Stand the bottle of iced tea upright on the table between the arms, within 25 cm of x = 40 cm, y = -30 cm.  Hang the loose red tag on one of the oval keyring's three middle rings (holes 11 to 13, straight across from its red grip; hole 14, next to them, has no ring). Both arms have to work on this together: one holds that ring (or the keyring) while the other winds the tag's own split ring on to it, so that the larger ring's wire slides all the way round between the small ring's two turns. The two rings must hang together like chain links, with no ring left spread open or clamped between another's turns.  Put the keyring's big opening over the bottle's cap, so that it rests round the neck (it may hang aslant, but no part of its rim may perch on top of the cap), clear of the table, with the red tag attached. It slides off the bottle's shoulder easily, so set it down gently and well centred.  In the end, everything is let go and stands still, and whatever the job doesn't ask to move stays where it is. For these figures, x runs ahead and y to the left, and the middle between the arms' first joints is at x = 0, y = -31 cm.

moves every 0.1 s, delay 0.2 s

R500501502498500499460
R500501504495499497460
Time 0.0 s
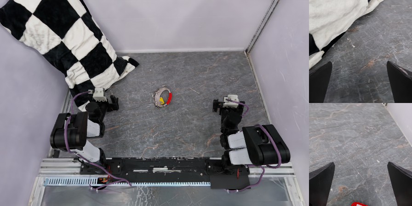C561 R586715373521505598596480481087 L427725384509523597599492493087

R500502509490498494465
R500497514487497491491
R500497519483495488495
R500504517478494486500
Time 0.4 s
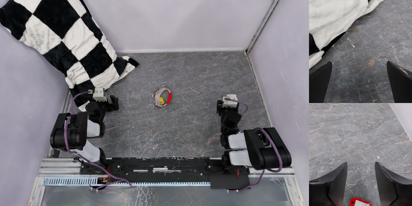C561 R586717374520511597596477483044 L427725384509523597599492493087

R501512513474493485500
R501515509472492485500
R501513506473491486500
R501510505473490487500
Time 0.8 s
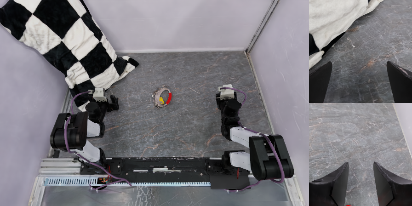C561 R586716379518525595593463492041 L427725384509523597599492493087

R500510502474489487500
R500511500473489488500
R500513497473488488500
R501512495473488489500
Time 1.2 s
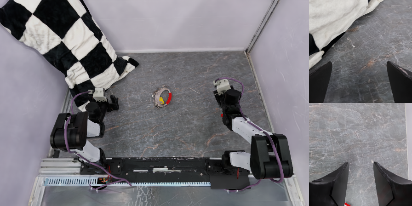C561 R586717382514545588587452510041 L427725384509523597599492493087

R502511493474487490500
R501510491474486491500
R501510489474485492500
R500510487474485493500
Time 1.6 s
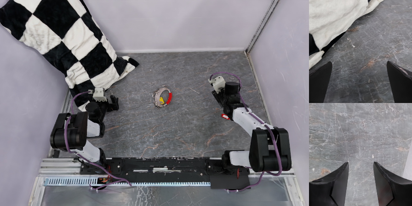C561 R586721381511564576580449531041 L427725384509523597599492493087

R499510484474484494500
R499510482474484495500
R499510480474484496500
R499510478474484497500
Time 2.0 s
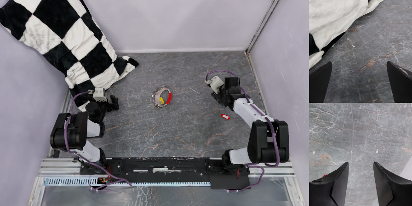C561 R587724379507580560571454553041 L427725384509523597599492493087

R498510476474483499500
R497509474474483500500
R497509473475483502500
R496508473477484503500
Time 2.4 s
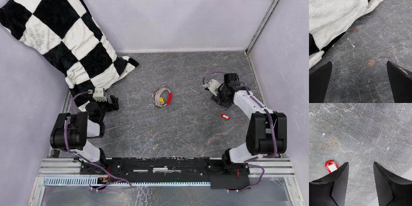C561 R587727374503592540561466572041 L427725384509523597599492493087

R496506477481487503500
R496504480484489503500
R496501484487490503500
R496500486488492503500
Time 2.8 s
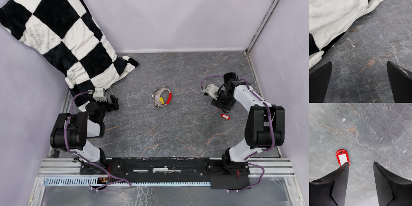C561 R586730367498598521551483585041 L427725384509523597599492493087

R497500486489492504500
R497500489491494503500
R497500489491494504500
R497500489491494503500
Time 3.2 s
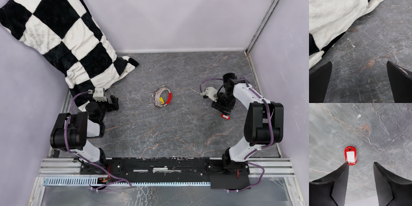C561 R586732364496599511544492589041 L427725384509523597599492493087

R497498492493496503500
R498497493494497503500
R498496495496498503500
R498496497497499502500
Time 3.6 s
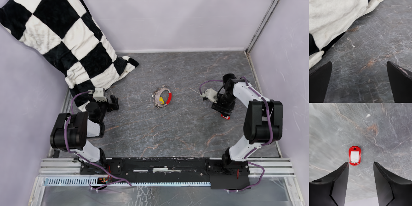C561 R586733362494600506541497591041 L427725384509523597599492493087

R498496497497499502500
R497496497497499502500
R498497498498499502500
R498499498
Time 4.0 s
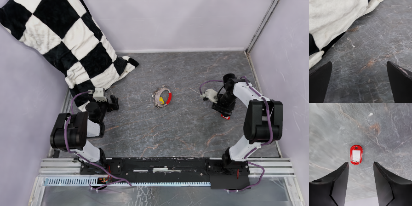C561 R586732362494600504540498592041 L427725384509523597599492493087

R499500497
hold
hold
hold
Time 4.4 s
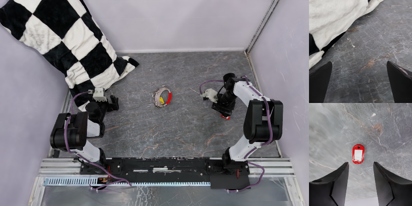C561 R585732361492600503539501592041 L427725384509523597599492493087

hold
R499501500500503500491
R498502500500506500491
R497506500500507500494
R496509500500508500500
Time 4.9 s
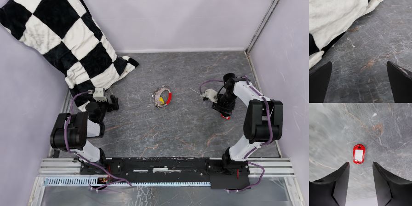C561 R585732361492600502540501592036 L427725384509523597599492493087

R497509500500506499500
R498511499500505499500
R498512499500504499500
R499514498
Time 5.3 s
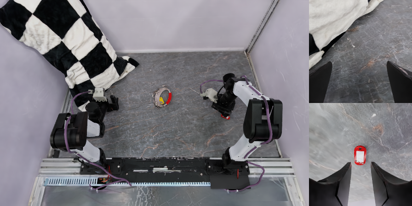C561 R585733361492600502544502590033 L427725384509523597599492493087

R499515497
R499514497
R499511497
R499509497
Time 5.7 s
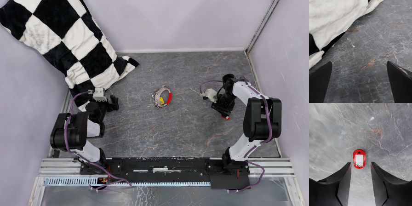C561 R585735361492600502546502589033 L427725384509523597599492493087

R499508497
R499507496
R499507496
R499507495
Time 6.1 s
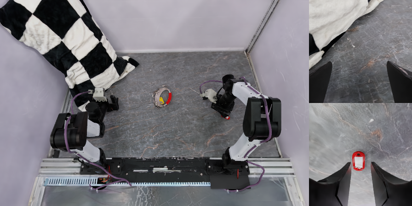C561 R585735362492600503546501589033 L427725384509523597599492493087

R499506496
R499503499
hold
hold
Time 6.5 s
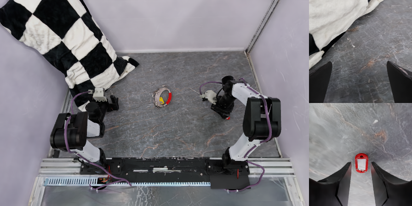C561 R584737360492600502547502588033 L427725384509523597599492493087

hold
hold
hold
hold
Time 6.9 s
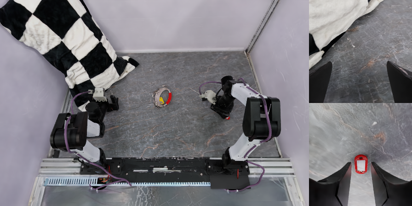C561 R584737361493600502547501588033 L427725384509523597599492493087

hold
R500501499
R500502499
R500503499
R500504499
R500503500
R500502501
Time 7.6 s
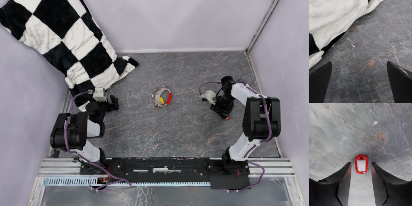C561 R584738360493600502547502588033 L427725384509523597599492493087

hold
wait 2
R500500501501499500495
R500500500501499500495
R500500500500499500490
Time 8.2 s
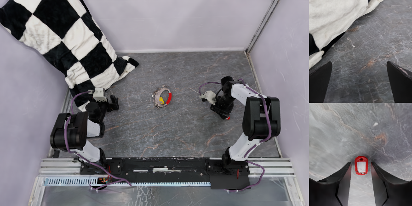C561 R584738361493600502547502588032 L427725384509523597599492493087

R500500500500500500490
R500499501501500500490
R500499501501500501490
R500499501501500500495
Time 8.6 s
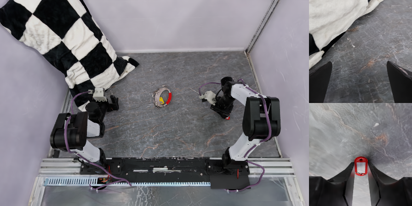C561 R584739360493600502547502588021 L427725384509523597599492493087

R500499501500500500495
R500499501500500500495
R500499501500500501505
hold
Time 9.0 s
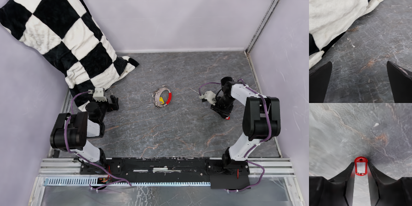C561 R584739360493600502547502588021 L427725384509523597599492493087

hold
R499496501
R499493501
R493486501500498500500
R486479502501497500500
R473476502501494500500
R462474502502493501500
R467478500501495501500
R465484499501496500500
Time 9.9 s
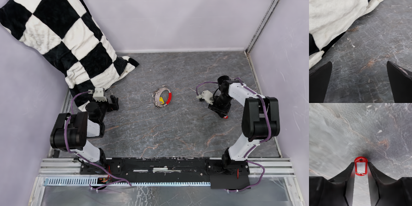C561 R579736361493600502542502591021 L427725384509523597599492493087

R463488499501496500500
R458490500501495500500
R455491501501494500500
R456492502501495500500
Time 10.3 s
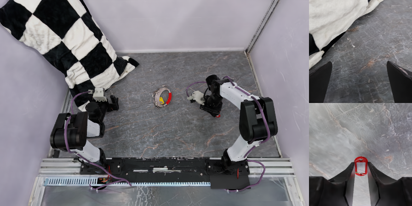C561 R568733360492600501533501595021 L427725384509523597599492493087

R457496501499495500500
R457498500499495499500
R457498500499495499500
R457497500499495499500
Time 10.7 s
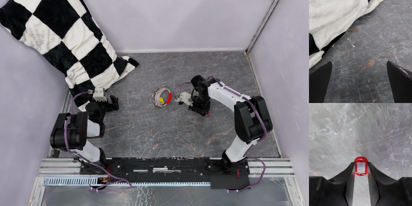C561 R553732361491600502522500598021 L427725384509523597599492493087

R456497500499494499500
R456497500499494499500
R457498500499494499500
R457498499500494499500
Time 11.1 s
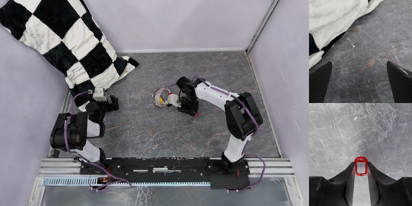C561 R538732361491600501512500599021 L427725384509523597599492493087

R457497499500494499500
R457497499500494498500
R457497500499494498500
R458498500499494498500
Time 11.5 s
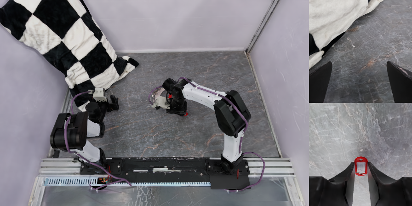C561 R524732361490600500502500600021 L427725384509523597599492493087

R459498499499494498500
R459498497499493498500
R458498497499493498500
R461499497499493497500
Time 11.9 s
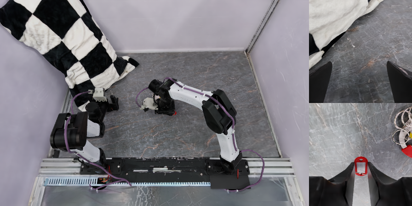C561 R509732361490600499492500600021 L427725384509523597599492493087

R464502497499493497500
R470505497499494497500
R476506497499495497500
R486504497499497497500
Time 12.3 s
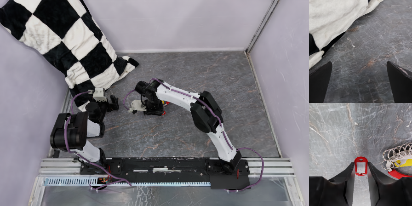C561 R494732361490599499483500599021 L427725384509523597599492493087

R490504498499497497500
R492505498500497498500
R491506500500497498500
R491507499500497498500
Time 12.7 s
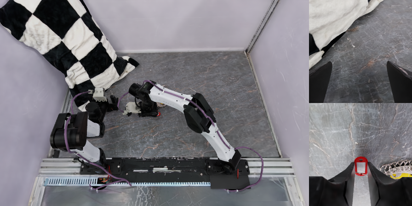C561 R488735360491600497479501598021 L427725384509523597599492493087

R492505500
R495505500
R497505500
R497506500
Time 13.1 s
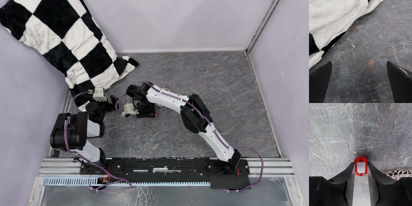C561 R486737360492600497477501597021 L427725384509523597599492493087

R497506500
R497506500
R498504500
R498503501
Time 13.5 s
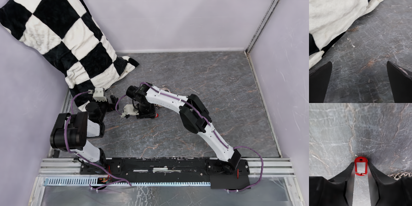C561 R486738360493600496477502597021 L427725384509523597599492493087

R498503501
R498503501
R498503501
R498502501
R498502501
R498501501
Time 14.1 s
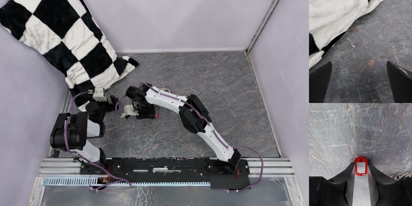C561 R486739360494600496477502597021 L427725384509523597599492493087

R499501501
hold
hold
hold
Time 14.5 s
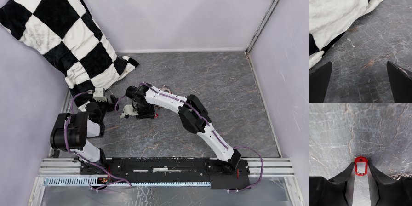C561 R485739360493600497477501597021 L427725384509523597599492493087

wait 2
R500501500500500500514
R500501500500500500513
R500501500500500500510
hold
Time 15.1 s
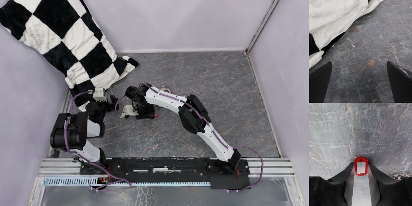C561 R485739360494600497477501597028 L427725384509523597599492493087

hold
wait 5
R500497501 L500500500500500500460
R500493501 L500500500500500500460
R500484502500503502500 L500500500500500500460
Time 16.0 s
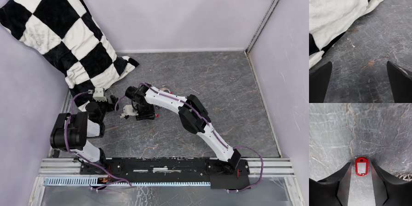C561 R485739360494600497476501597033 L427725384509523597599492493081

R500476504499507503500 L500500500500500500465
R501469507498514505500 L500500500500500500470
R501464508496519508500 L500500500500500500485
R505468508494525509500
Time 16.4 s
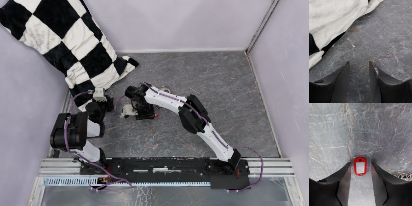C561 R484737361492600498478500597033 L427725384509523597599492493022

R507471507493527509500
R504471507493528510500
R500468506493528512500
R497466508494528514500
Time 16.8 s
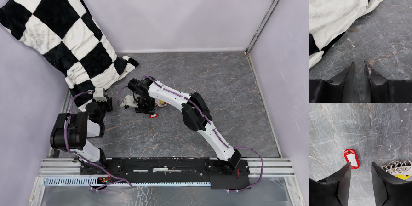C561 R485734365486599497498503600033 L427725384509523597599492493015

R494464510494529516500
R494463512495529517500
R494461512495529517500
R495462511495528517500
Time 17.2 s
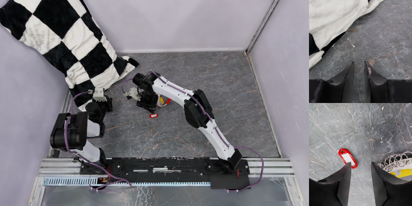C561 R486734368479598495523510597033 L427725384509523597599492493015

R495463511494528517500
R495465511494527517500 L506499501498501499500
R495465512493527517500 L513498501496502498500
R495465513494526518500 L527496502492504496500
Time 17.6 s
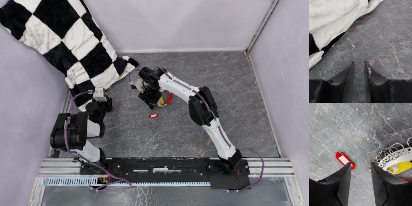C561 R487732373468595497546519587033 L427725384509523597599492493015

R496465514494526518500 L538490504490506493500
R495465510496520516500 L531491505492504494500
R494464511496518516500 L531497500488503494500
R493465510496518516500 L533505495484503494500
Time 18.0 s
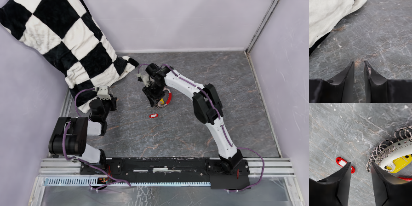C561 R488731377459591499564530571033 L435723384516527595598489487015

R495466509497516515500 L533503495485503495500
R497467510496517515500 L538498493486504495500
R497466513496518516500 L537499490485503495500
R497465512497516515500 L533501489486502496500
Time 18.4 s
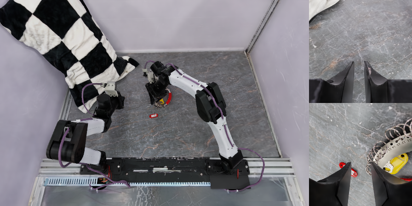C561 R488731380452588501572539557033 L447723384523537590597482482015

R498466512496517515500 L535501486486502497500
R498466513496517516500 L534502483486501498500
R497466511497515516500 L530501484487501499500
R499466513496516516500 L531501482488501499500
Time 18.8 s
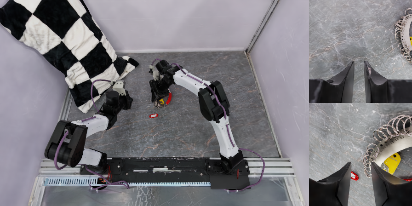C561 R490731383446584504577548542033 L458723380529547583595477480015

R500466515496517517500 L530502480488501500500
R499465513497515516500 L527503481489501500500
R500466513496515517500 L528505477488502501500
R500465514496515517500 L526508475488501502500
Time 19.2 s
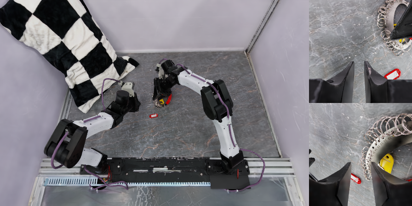C561 R492732386440580507579556525033 L470725374534556576594474478015

R500466513497514517500 L523509476489500503500
R501466513497513516500 L521511476489500504500
R501465512498512516500 L514510480491499504500
R500464512499511515500 L511508483492498504500
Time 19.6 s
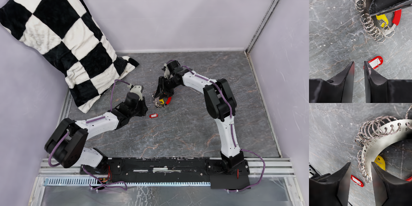C561 R494733389435575510576564509033 L479726366537563568593473475015

R500464510500509514500 L510506485494499503500
R498464509501507512500 L507504490495498503500
R499464509501507513500 L505503493496498502500
R500466508500507513500 L504502495497498502500
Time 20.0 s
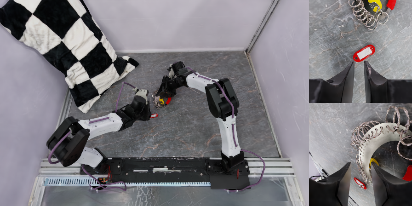C561 R496734392431571514571570497033 L483729360536569563593474475015

R502467508499508513500 L504502495497499502500
R504467509499508513500 L505502494497499502500
R501466508501506511500 L504501496498499502500
R501466507501505511500 L503499499
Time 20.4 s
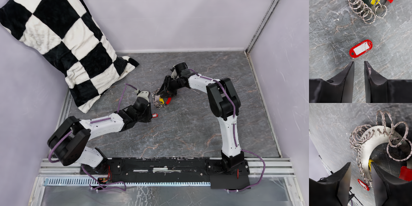C561 R497735393428568516566574488033 L485730358535571561594474476015

R501466507502505511500 L501499501
R500466506502504509500 L500498502
R500466505503502508500 L501498502
R498465504504501507500 L501498502
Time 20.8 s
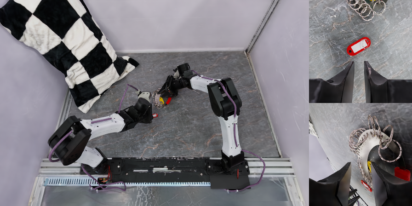C561 R499735394426565518562576481033 L485730357535572560594474476015

R496465503505500506500 L501498501
R497466503505500506500
R497467502505500506500
R498469502505500505500
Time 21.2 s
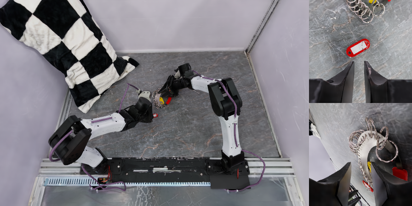C561 R499734395425564519560577479033 L486730358534572560594475477015

R499477502504500504500
R500489501
hold
R501507498
